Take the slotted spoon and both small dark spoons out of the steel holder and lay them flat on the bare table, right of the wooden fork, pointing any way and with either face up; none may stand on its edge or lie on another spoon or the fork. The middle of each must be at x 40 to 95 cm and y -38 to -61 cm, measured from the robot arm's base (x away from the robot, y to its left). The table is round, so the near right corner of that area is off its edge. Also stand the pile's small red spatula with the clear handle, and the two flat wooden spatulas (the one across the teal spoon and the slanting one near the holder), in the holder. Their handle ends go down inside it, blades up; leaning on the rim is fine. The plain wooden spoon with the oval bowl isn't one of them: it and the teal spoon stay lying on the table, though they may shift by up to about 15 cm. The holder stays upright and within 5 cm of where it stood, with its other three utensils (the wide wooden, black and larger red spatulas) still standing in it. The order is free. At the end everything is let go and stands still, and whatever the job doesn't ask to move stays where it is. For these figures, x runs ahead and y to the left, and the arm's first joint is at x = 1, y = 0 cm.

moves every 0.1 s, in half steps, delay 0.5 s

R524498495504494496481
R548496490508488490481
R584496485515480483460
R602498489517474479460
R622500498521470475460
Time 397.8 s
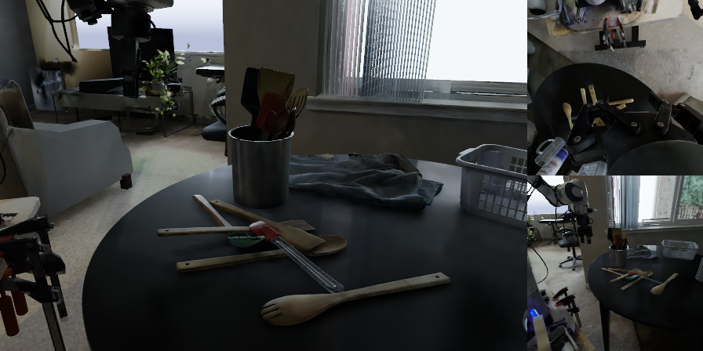C520 R434536454495598481476517595088e345424403

R630504510523466471460
R633508522525466471468
R629510530523466473478
R613510536521470477486
R597508537519474481500
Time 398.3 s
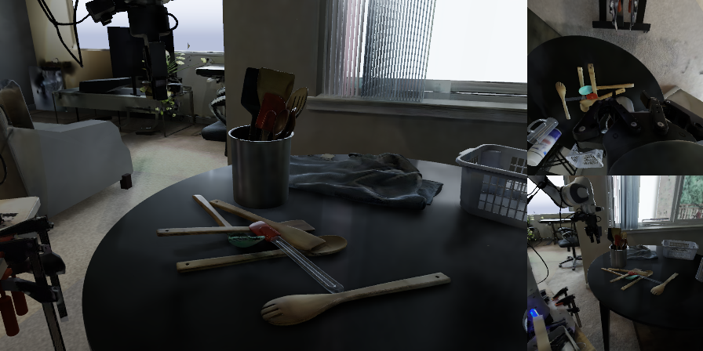C520 R452534453511599493461511592054e348424403

R567504528514482486500
R549502522510488490500
R522500511504494496500
R508500504
hold
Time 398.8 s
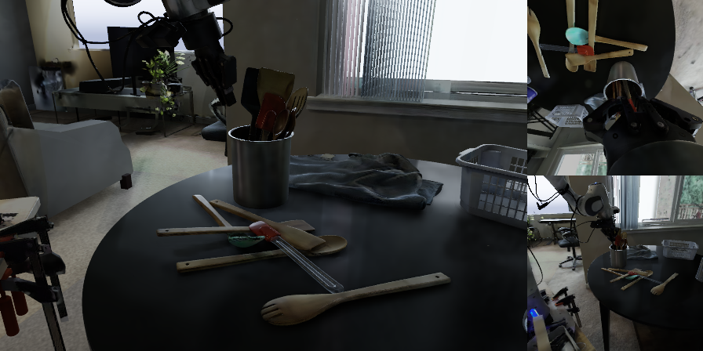C520 R485536459532593519438506578018e365426406

hold
hold
R508516504
R516534509
R531564521
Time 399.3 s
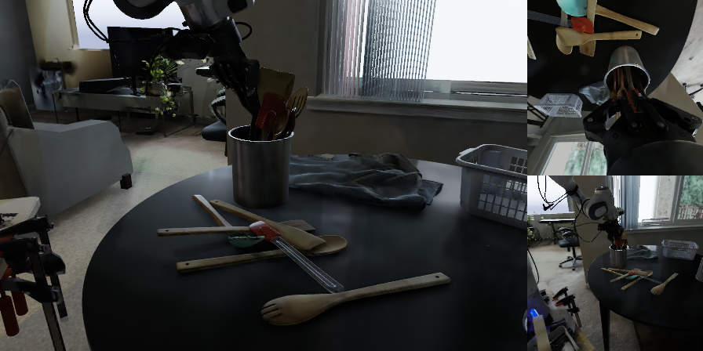C520 R493537463536589527432505573017e374429409

R539578529
R539576529
R537568525
R527548519
R521538515
R514526512
R512522510
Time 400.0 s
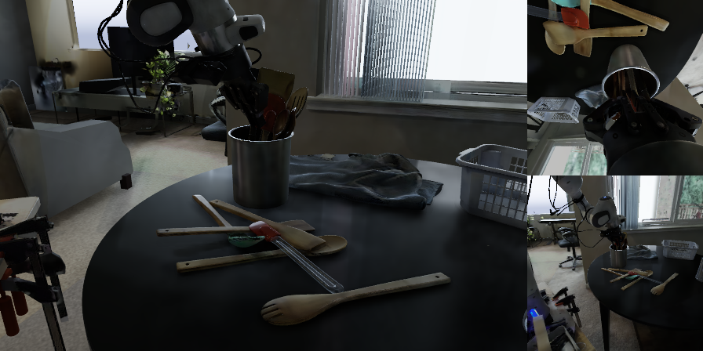C520 R498551466535590526432505573017e384433413

R508512506
R504504502
R502498502500500498483
R500498500500500500483
R500500500500500500485
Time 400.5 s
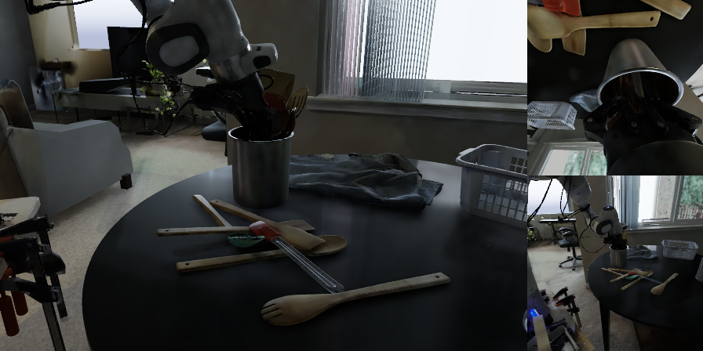C520 R504562470536590526432505573017e395440417

R500500500500500500490
R500500500500500500490
R500500500500500500490
hold
hold
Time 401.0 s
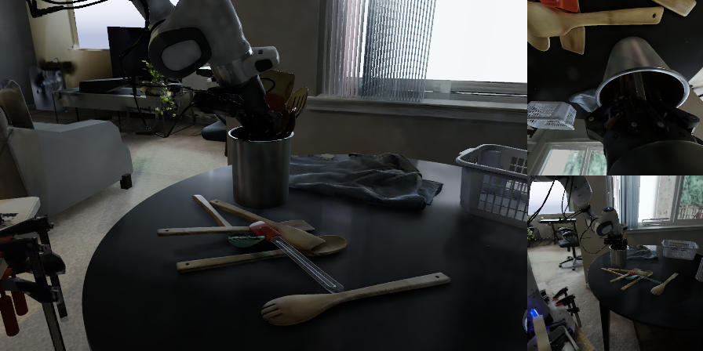C520 R505563471536589527432506573010e396441417

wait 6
R500480502
R502462502
R504428506
R506414508500498502490
R512396514502496502490
R517388515
R516392513500496502490
R512404514500496504490
R512428512
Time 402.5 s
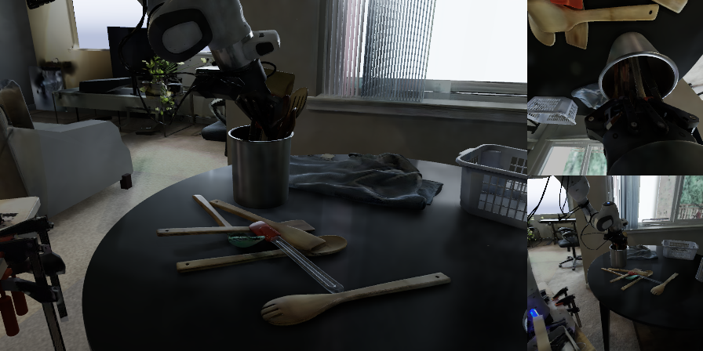C520 R505553472536589527432505573010e391438416

R512446506500498502490
R506476502
R502494500
hold
hold
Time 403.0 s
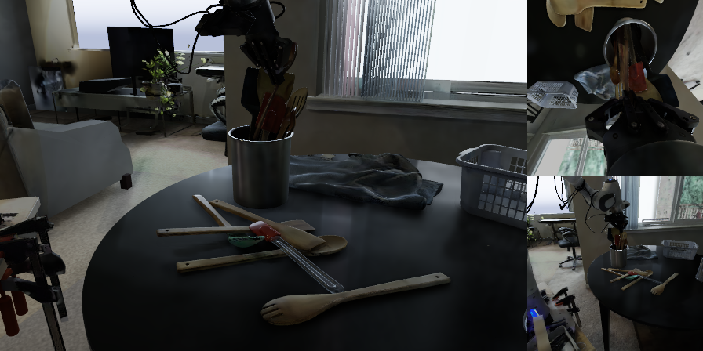C520 R509525476533589530429503571010e383433412

hold
hold
hold
hold
hold
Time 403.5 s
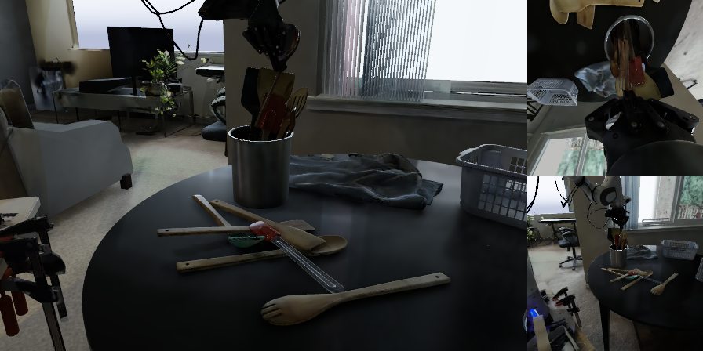C520 R509521476532590530429502570010e383432412

hold
R503500478496496500490
R505502456492490500490
R507506422486484502490
R507506406484478505490
R508512390480474505490
R510516382478472503490
R510524380476472503490
R510528380476472505490
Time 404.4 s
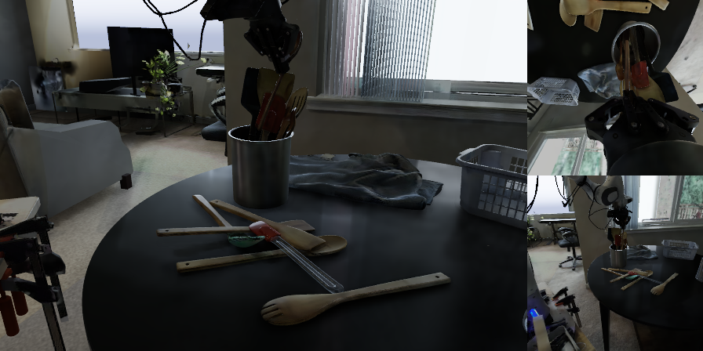C520 R511521470531591528425506566010e383432411

R512532382476472505490
R512536384478472505490
R510542386478472503490
R512546386476470503490
R512550388476472503490
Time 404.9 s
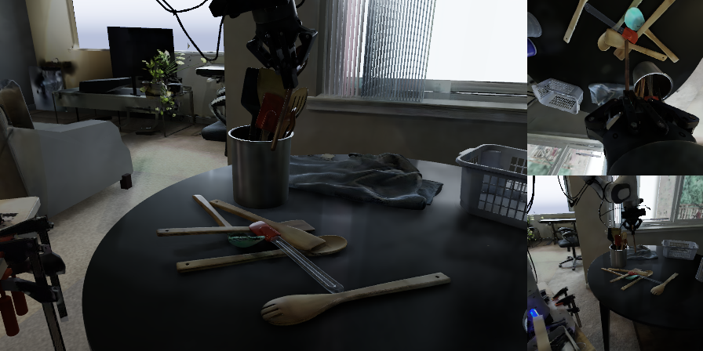C520 R513526439523596515411514544010e385432406

R512554390478472503490
R514554389478472503490
R514554389476472503490
R514554389476472503490
R512554390478472503490
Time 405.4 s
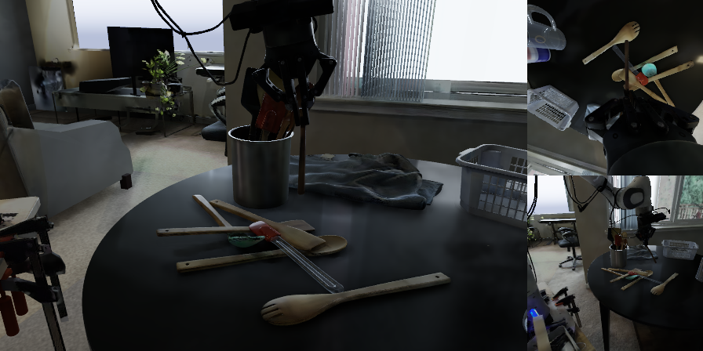C520 R516536411518598501403518518010e390435402

R512554388478472503490
R514554387476472503490
R514554391476472503490
R514554389476472503490
R514556387478474503490
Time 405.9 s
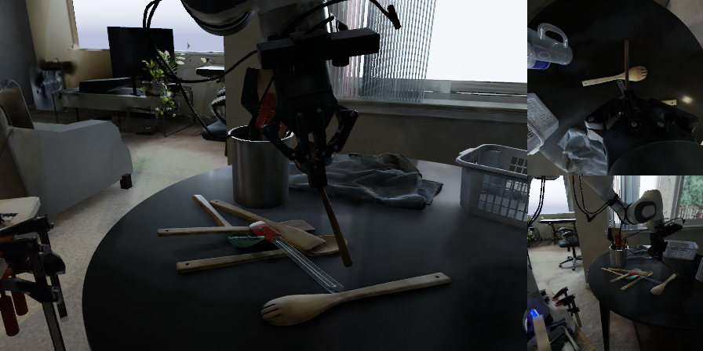C520 R519551381517597484402515488010e399440397

R516558389478474503490
R513568418482480501490
R510576444488486500490
R505568478494492500490
R506550488
